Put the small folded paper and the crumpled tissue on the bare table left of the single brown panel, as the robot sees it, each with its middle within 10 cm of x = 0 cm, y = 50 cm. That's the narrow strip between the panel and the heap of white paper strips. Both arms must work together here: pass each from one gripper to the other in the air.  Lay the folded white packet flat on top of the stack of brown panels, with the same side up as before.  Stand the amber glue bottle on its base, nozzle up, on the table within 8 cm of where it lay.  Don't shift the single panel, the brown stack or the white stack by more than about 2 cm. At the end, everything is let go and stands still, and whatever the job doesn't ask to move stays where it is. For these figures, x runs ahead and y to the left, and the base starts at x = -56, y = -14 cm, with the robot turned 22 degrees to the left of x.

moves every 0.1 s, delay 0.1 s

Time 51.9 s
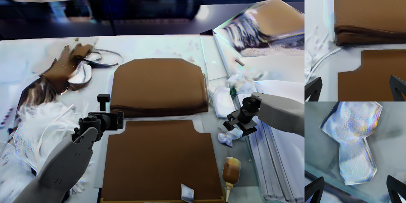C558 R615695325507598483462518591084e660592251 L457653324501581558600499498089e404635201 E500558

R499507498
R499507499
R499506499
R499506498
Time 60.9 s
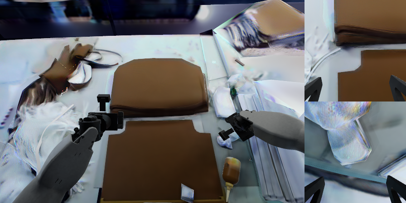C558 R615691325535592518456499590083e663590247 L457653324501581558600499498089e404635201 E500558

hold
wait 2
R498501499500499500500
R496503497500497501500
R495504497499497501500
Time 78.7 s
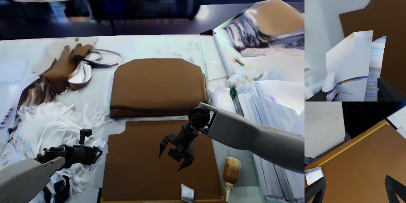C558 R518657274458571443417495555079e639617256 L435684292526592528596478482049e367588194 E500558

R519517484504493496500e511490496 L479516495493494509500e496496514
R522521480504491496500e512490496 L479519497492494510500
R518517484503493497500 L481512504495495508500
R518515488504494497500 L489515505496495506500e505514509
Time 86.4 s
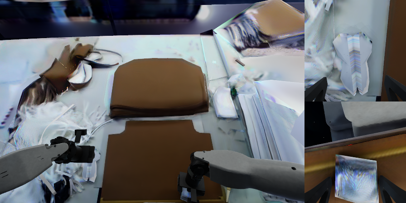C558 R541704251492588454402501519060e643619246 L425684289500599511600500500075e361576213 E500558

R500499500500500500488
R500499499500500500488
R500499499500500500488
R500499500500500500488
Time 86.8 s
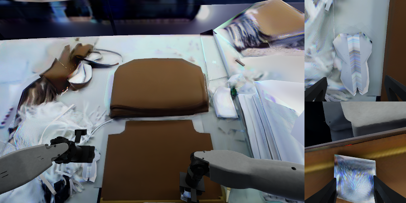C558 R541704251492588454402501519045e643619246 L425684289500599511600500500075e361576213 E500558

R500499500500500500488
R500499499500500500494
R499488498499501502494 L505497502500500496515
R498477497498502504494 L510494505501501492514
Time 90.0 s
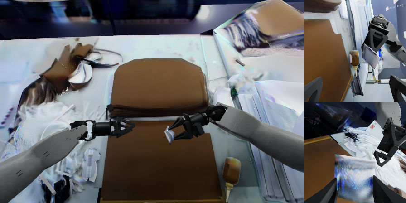C558 R520657304410514460459447574045e640619251 L483656315597518514521405477088e377609220 E500558

R491489519495505509500 L518494510502501489500
R489486521496505509500e482516498 L522492510502501488500e517518513
R488482525495506512500e478520497 L523488512502502484500e520519517
R489488518495505510500 L517491513502501489500
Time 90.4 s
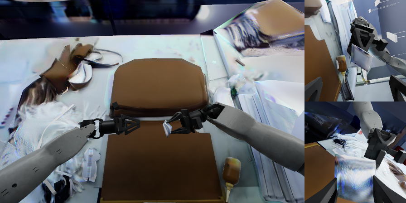C558 R517650316405498469475447581045e635623251 L491653317599498512501403475088e384617223 E500558

R488493512495503509500 L520489514503501488500
R489489518495505511500 L522488512503502485500
R491487524495507510500e476518495 L523492512502501486500
R491487519497505508500e475519492 L522492510501501489500
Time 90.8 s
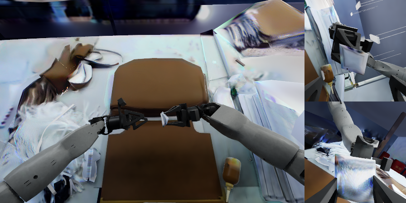C558 R514647323404484476487449585044e629628251 L498649323597480510483405472088e391624229 E500558

R492495505497502505500 L523491507501501494500e514509512
R493503494 L524492506e510505511
R498503496 L519493505
Re490509491 L516492504
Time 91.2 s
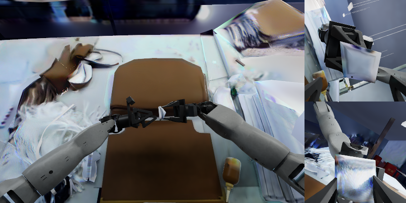C558 R511645324405478478491451587044e623633249 L506647324597475509479407471088e397628232 E500558

R501499501e488511489 L516494502
L515494502
R495504494 L513495501
R501499500 L509497501
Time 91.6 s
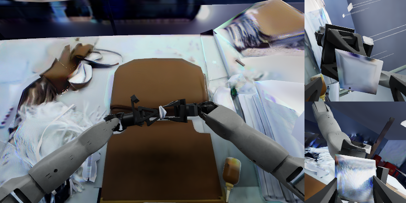C558 R511646323405478477490452587044e621635247 L511646325596475509479407471088e399630233 E500558

R504495505e488509491 L507497501e500498505
R503497503e486511489 L507497501e499497505
R498500499 L507496502
R495506492 L506496503
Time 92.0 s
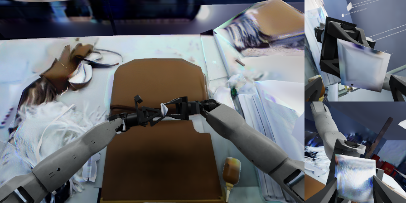C558 R512644325405478478492451587044e619637245 L514646325596475509478407471088e400630235 E500558

L506497502500499500494
R505495506e488508492 L505497501500500500494
R503496504e489507493 L503497500500500500488
R498499499 L501499500500500500488
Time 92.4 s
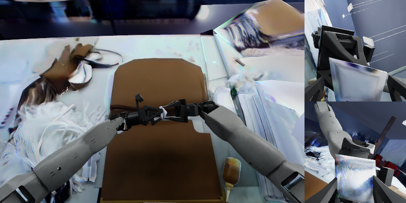C558 R513643327405478479493450586044e617638244 L515645325596475509479407471080e401630235 E500558

R495505492 L501499500500500500488
L501499500500500500488
R504496505 L500499500500500500488
R502497503 L501499500500500500488
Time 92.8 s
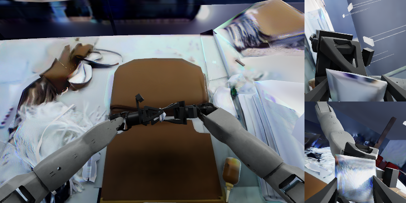C558 R512645324405478478491451587044e616639242 L515645325597476509479407471059e401630235 E500558

L500499500500500500488
L500499500500500500488
L500499500500500500488
L500499500500500500488
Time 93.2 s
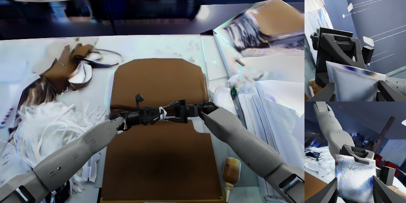C558 R512645324405479478491451587044e616639242 L515645325597476509479407471046e401630235 E500558

L500499500500500500494
L500499500500500500494
L500499500500500500494
L501499500500500500504
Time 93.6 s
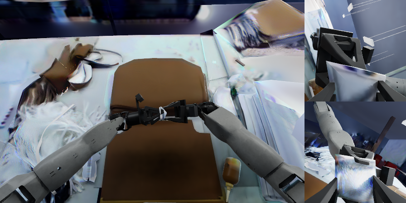C558 R512645324405479478491451587044e616639242 L515645325597476509479407471046e401630235 E500558

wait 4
R501499501500500500537 L501500499
R502499501500499500537 L502500499
R501499501500500500526
R501498501500500500507e491505494
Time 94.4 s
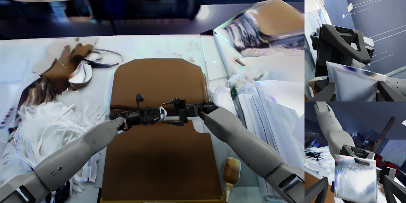C558 R512645324405479477490451587079e615640242 L516645325596475509479407471046e401630235 E500558

R511501503499502500500e494505489 L490503499499500504500
R519503505497504500500 L481505498499499507500
R528509505494505498511 L470509497499498511500
R538509511493508497511 L464514498498498514500
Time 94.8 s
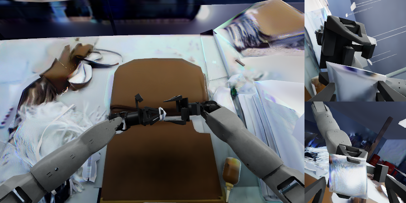C558 R515645326404478481493452588081e614641240 L513646325598481510485406471046e398628234 E500558

R536505513495508497507e511498485 L469512497498499513500
R532502514493510497500e508500481 L469513496498498514500
R525502512491512498500 L466515496497497516500
R514503504493508498500 L473513495498498512500e476474496
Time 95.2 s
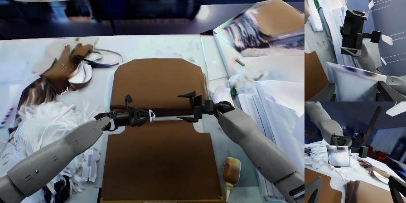C558 R530645334402479497505461592089e619640235 L502651324599500513504404473046e389621232 E500558

R518503507492509497500 L470514497498498513500e477473498
R524498516491512497500 L467515497498498516500
R522495513494510498500 L473508499499499512500
R521498511493509497500 L470510499498498513500
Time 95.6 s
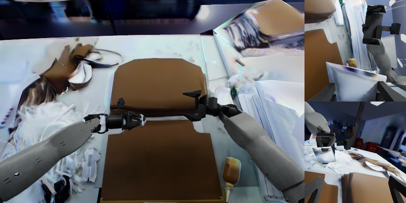C558 R537644339403482514519472594089e623639229 L490658323596521516525406477045e380611229 E500558

R522498514490512497500 L468515497497498516500
R518499510493509497500 L474511496498499512500
R521499510493509497500 L470512497498498513500
R523497515491512497500 L468516497498497515500
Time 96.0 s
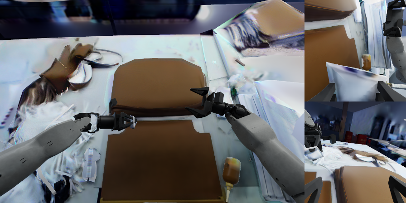C558 R543644344405487529531482593089e628637225 L480663323590539518543412480045e375604228 E500558

R519497511493510498500 L475511495498499512500
R520499510493509497500 L471512496498499513500
R522498515491512497500 L468514496498498515500
R518498511493509498500e504497491 L475510496498498512500
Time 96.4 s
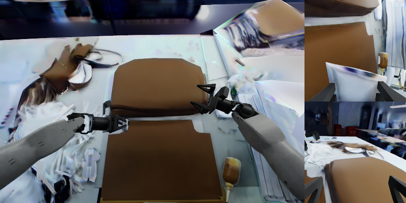C558 R551643351411495546546491588089e631636222 L470669321580556519559421483045e371598227 E500558

R520499511493509498500e503498492 L471511497498498513500
R521500514491512497500 L469514496497498515500e491480501
R516501510493510498500 L475511496498498512500e492483502
R516501509493509498500 L471509499499498513500
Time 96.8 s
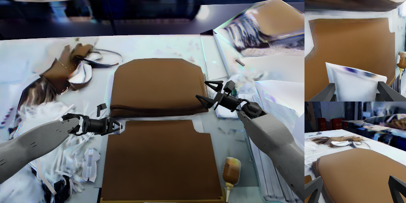C558 R558642356418501557557498582089e632635220 L461675319570569518572431488045e369593226 E500558

R521503514491511497500 L467509502499498515500
R519501512493509498500 L473509499499498512500
R518500512494509498500 L473510498498498512500
R521504514491512497500 L469514496497498515500
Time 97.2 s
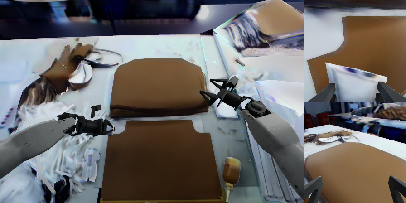C558 R566643362428511568569505572089e633635219 L450680319554582519584447491045e367589226 E500558

R517503511493510498500 L475511496498498512500
R518504512493510498500 L474510497498498512500
R522507516491512498500 L468513497498498515500
R518505513493509498500 L474511497498498512500
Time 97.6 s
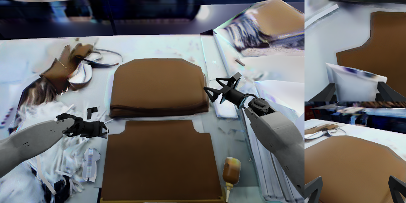C558 R574646367441522577580510559089e632635219 L439686318536592518593465495045e366588226 E500558

R518506514493509499500 L476513497498498512500
R524509520491513498500e488506508 L473518497498498515500
R519505517494510498500 L481514498498498511500
R516507515494509499500 L492517499498499509500
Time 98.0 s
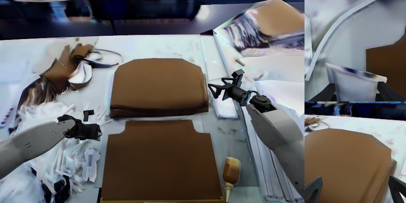C558 R583649373454532583589514544089e629637221 L430692316518597516598482498045e367590227 E500558

R521513517492512498500 L492523500498498512500e509515511
R518510515494510498500 L496519500499499509500e507511511
R516510515494509499500 L501514502499499506500
R522515518491512498500 L498510508500498507504
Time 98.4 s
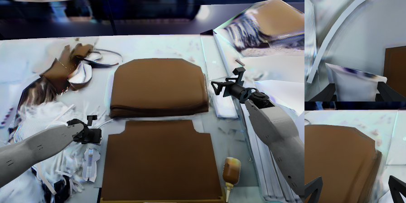C558 R589655378465541584594515532089e625639225 L429699315506599513600494499045e370595229 E500558

R518510516493510499500 L498509505500499505500
R516510516494509499500 L503506501
R521515517492512498500
R519513516494511498500 L496500500
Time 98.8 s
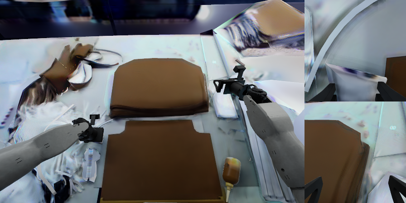C558 R598662384481552583598514513089e620640230 L429702316502599514600498500045e372598231 E500558

R515512516494510500500 L497500500500499501528e497492505
R520516518492511499500 L497499500500499501528e497491506
R517512516493510499500 L496496504501500500520
R517510517493510499500 L495494507
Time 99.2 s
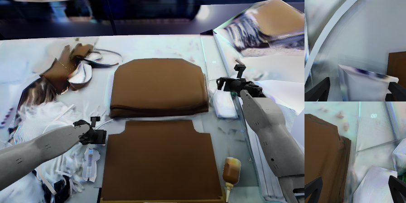C558 R606670389494561579599513498089e614642238 L429702316502599514600498500071e371597232 E500558

R521513519492512498500e489495527 L498500498
R517512517494510499500e494494524 L501503495
R517510517494509498500 L501493497
R522514518492512498500 L501482500
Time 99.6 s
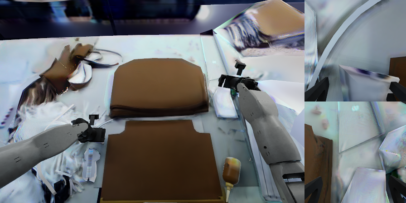C558 R612674395507568573598509483089e609641247 L428702316501599513600499500071e371595232 E500558

R518514515493510499500 L498482502
R507510512495507500500 L499478503e493483504
R506510508496507499500e495493517 L500477500e492482504
R506515506495507499500e496493516 L499473502
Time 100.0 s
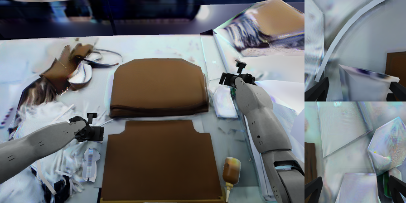C558 R619681398518574564595505468089e604639255 L428695315501599512600498501071e369591232 E500558

R504511506496505499500 L498476506
R508505505497505499500 L499483502
R505503504498504499500 L501488499
R501504503499503500500 L501490498
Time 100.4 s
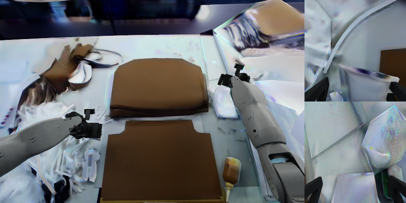C558 R620686400522577560593503463089e602638259 L427689317501599515600499501071e367587232 E500558

R501505501499503500500e504495505 L500490499
R501505501499502499500e506495504 L500490500
R503504502499502499500 L500489501e497489504
R509502502499503499500 L500489501e497489505
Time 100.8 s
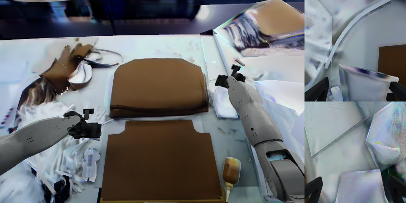C558 R618690400523579557592502461089e602637260 L427686316501599514600499501071e366585232 E500558

R507500502 L500490503
R502498502 L499492505
R501497501 L500498501
R501498501 L501498500
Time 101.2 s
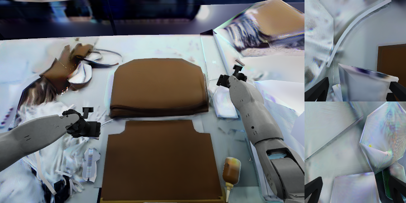C558 R620690400525579556591501459089e602637261 L427684317501599514600499500071e365583233 E500558

R501498501 L501498499
R502498501
R501498501
R501498501
R501498501e505497500
hold
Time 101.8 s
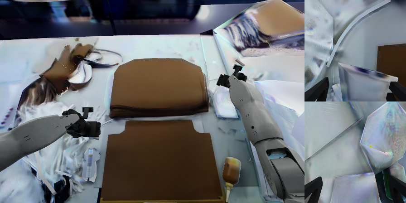C558 R620690400525579556591501459089e602636261 L427683317501599514600499500071e365583232 E500558

hold
R505498500
R502499499
hold
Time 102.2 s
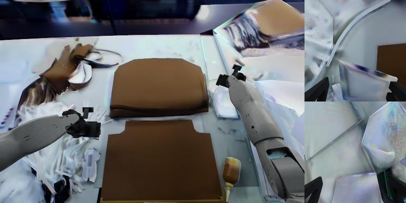C558 R619689400525579556591501459089e602636262 L427683316501599514600499500071e365583232 E500558

hold
hold
hold
hold
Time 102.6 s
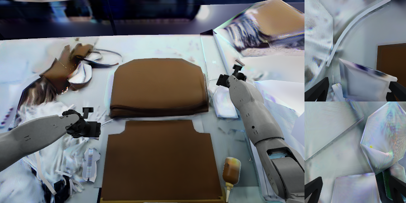C558 R620689400525579556591501459089e602636262 L427683316501599514600499500071e365583232 E500558

hold
L498502500500500500494
L497504500500500500494
L496505500500500500494
L496505501
L495507500
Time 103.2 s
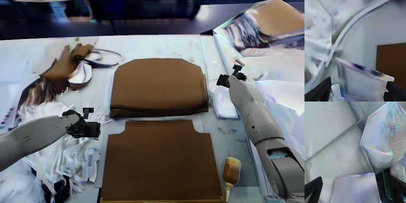C558 R620689400525579556591501459089e603636262 L427684316502599514600498500065e365583232 E500558

L497506499
L498507499
L499507501
L499506501e501499506
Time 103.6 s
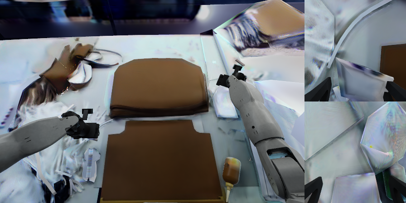C558 R620689400525579556591501459089e603636262 L425687316501599514600499501065e365583232 E500558

L502507500e501499506
L501504504
L499499510
L501503505
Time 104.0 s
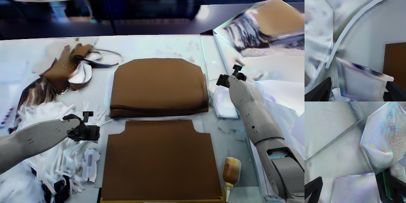C558 R620689400525579556591501459089e603636262 L425690315501599514600499501065e366583233 E500558

L502506502
L502506502
L502506502
L501508501
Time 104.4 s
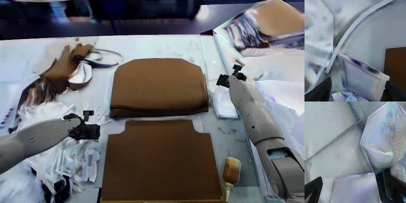C558 R620689400525579556591501459089e603636262 L425691316501599514600499501065e366584234 E500558

L501507500
L501507500
L502507500
L501506501
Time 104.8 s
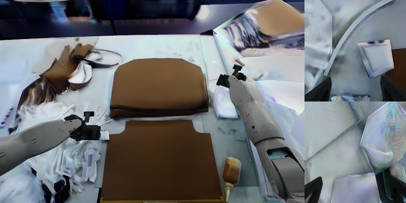C558 R620689400525579556591501459089e603636262 L425693316501599514600499501065e367585234 E500558

L502506500
L502507501e502501506
L502507501e502500507
L502505503
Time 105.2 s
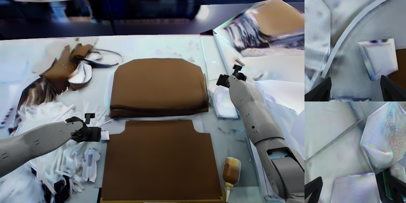C558 R620689400525579556591501459089e603636262 L425698313501599512600499500065e367586235 E500558

L501501509
L501503505
L501505502
L502506503
